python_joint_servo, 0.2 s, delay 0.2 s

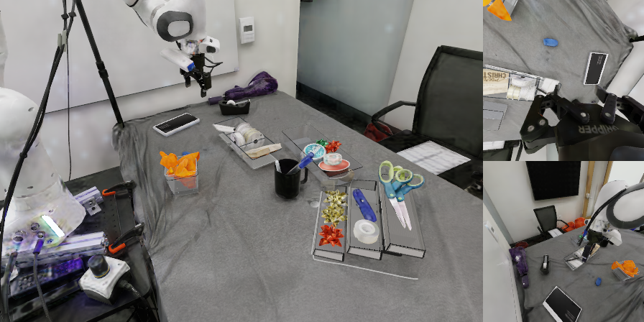R joints 36 15 -11 -117 22 133 -12, 530 294 227, -5 23 -97, -34 91 24, 84. Camera 246 -732 618, 33 75 -57, 89 -44 -7
arm.servo_j([0.623, 0.270, -0.196, -2.037, 0.390, 2.323, -0.209])
arm.gripper.move(0.084)

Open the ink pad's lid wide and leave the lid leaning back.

arm.servo_j([0.796, 0.559, -0.143, -1.892, 0.556, 2.479, -0.094])
